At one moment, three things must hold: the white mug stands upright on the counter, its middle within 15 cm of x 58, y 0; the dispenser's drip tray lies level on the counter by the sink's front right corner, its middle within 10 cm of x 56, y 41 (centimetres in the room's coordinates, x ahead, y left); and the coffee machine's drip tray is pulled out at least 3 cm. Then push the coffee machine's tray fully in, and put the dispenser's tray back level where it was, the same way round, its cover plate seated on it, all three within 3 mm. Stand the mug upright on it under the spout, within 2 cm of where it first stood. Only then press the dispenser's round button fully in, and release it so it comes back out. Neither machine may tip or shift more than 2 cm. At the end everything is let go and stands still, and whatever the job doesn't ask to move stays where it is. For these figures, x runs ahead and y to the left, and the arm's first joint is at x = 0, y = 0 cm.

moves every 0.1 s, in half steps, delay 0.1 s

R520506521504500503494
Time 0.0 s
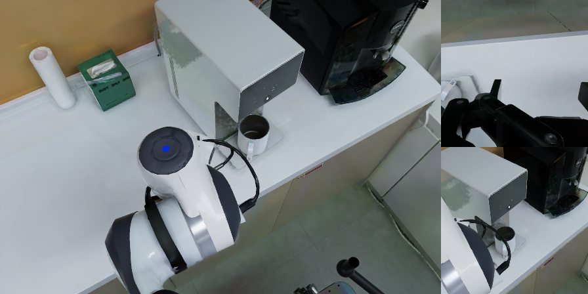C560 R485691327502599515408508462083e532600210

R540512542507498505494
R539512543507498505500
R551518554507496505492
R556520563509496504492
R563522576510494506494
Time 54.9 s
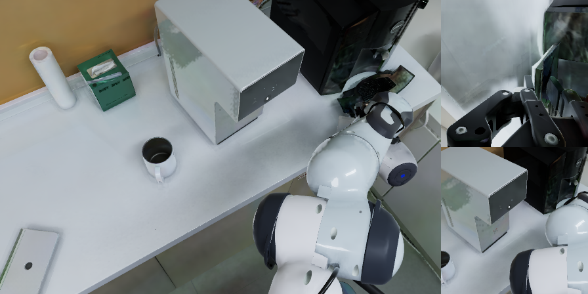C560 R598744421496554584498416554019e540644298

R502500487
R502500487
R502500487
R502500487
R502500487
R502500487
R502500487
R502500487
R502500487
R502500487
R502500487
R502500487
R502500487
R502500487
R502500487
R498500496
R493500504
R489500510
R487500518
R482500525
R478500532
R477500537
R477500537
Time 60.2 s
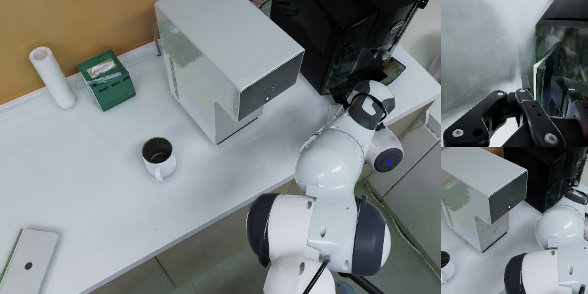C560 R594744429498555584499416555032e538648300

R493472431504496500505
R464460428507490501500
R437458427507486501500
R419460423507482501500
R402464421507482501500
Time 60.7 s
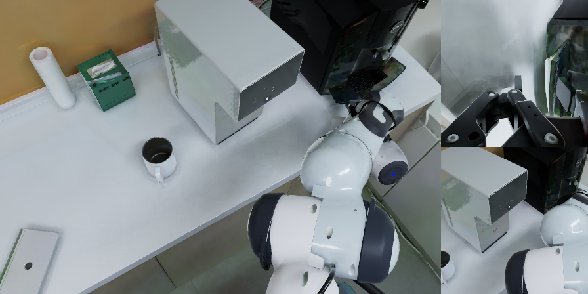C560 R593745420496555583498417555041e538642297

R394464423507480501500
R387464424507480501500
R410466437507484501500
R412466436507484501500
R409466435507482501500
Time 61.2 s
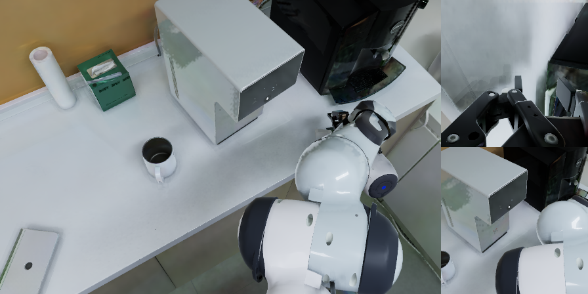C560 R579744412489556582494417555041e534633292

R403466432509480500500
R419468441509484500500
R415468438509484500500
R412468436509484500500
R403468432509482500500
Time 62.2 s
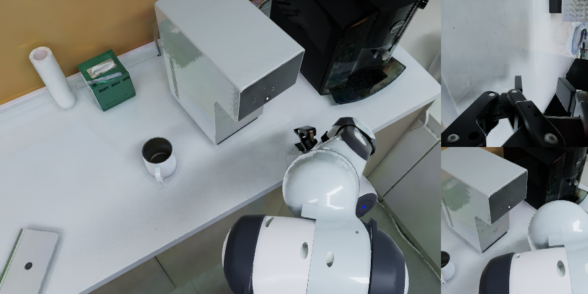C560 R552742396475556579484417553041e528620281

R418470439507486501500
R414470437509486500500
R406472430509484500500
R423474439510486502500
R422474437510486502500
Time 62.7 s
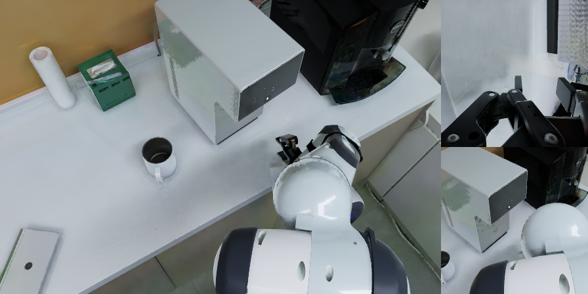C560 R539741389468556576480417552041e526616276

R419472437510486502500
R410474432510486502500
R426474442510488502500
R423474439510488502500
R421474436510486502500
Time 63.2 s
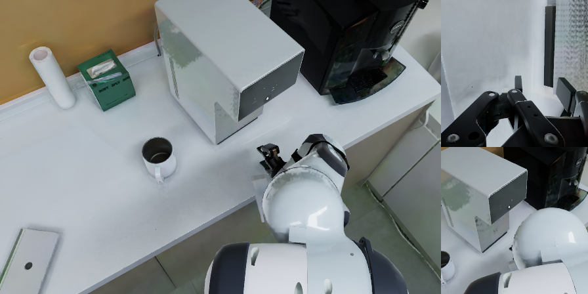C560 R526741381462556574476417551041e524612271

R412476431510484502500
R426476442510488502500
R425476440510488502500
R422476437510488502500
R412476431510486502500
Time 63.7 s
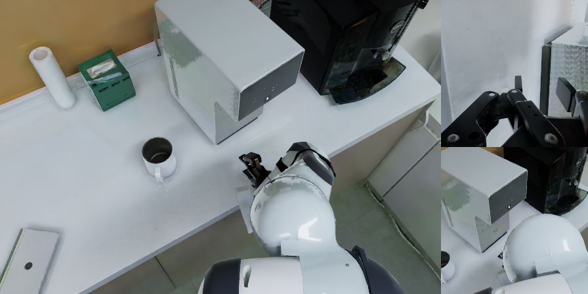C560 R514741374457556571472417549041e522610267

R428476441508488503500
R427476439508488503500
R426476437510488502500
R416478431510486502500
R432480439509488500500
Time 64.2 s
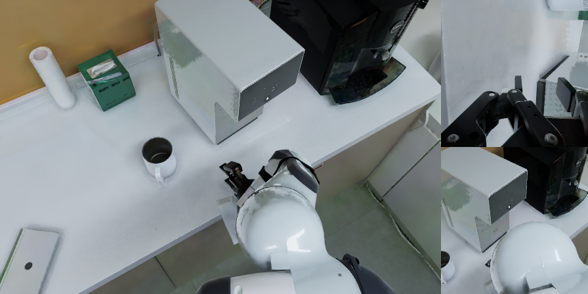C560 R500740366451555567469417546041e520608263

R429480438507488501500
R428480436509488500500
R421480431509486500500
R437482441507488501500
R436482439507486501500
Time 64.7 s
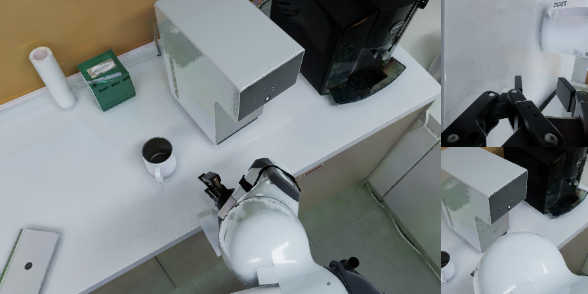C560 R486740358445555563466417543041e518606260

R433482438507486501500
R423482432509484500500
R437482441507486501500
R436482439507486501493
R435482437507484501493
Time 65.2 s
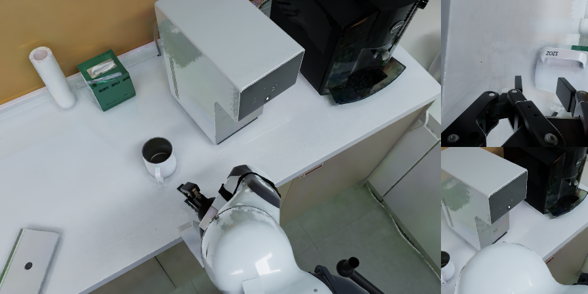C560 R475740351440555558463416540041e516605257

R426484433509482500500
R441484440509486500500
R439484440507486501500
R438486438507484501500
R429486434507480501500
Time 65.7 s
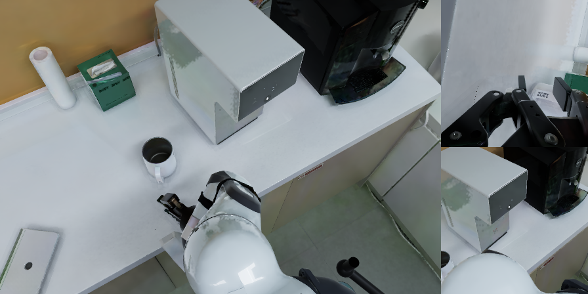C560 R461740343433554551459416536034e513605255

R445486443507484501500
R441486440507484501493
R439486440507484501493
R430488435507480501495
R444488446509484500500
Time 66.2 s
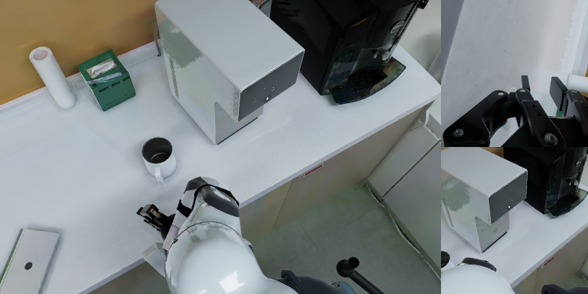C560 R448740335428554543455416531027e511605254

R442488447509484500500
R439490449509484500500
R428490445507482501500
R443492456507486501500
R440498455506484499500
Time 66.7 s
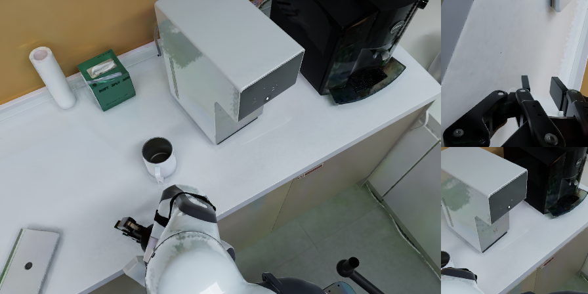C560 R435739326423553535453415525027e508605252

R437504454506484499500
R427508448505480497500
R444510457505484497500
R441514457505484497500
R438516456505482497500
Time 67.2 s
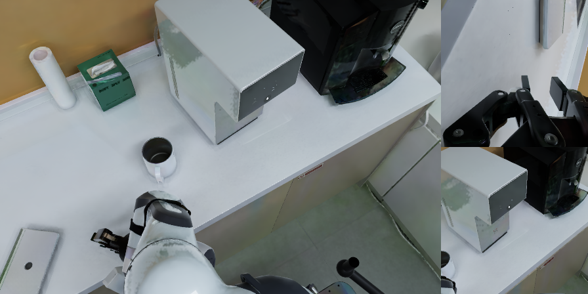C560 R422738318419552527451415519027e505606252

R428516450505480497500
R442516458505482497500
R444518457504482495500
R451520458506482494500
R453520459507484496500
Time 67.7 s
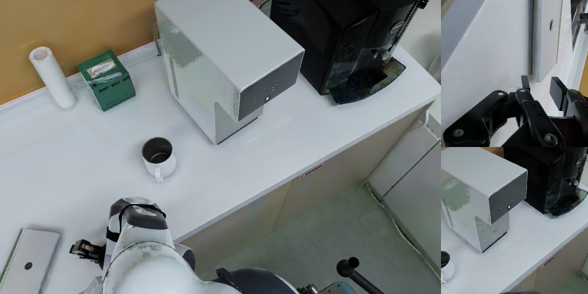C560 R410739311417552519450415515027e500608254

R457520462505484497500
R468518469505488497500
R479518473505490497500
R487520475507492496500
R491520475507492496500
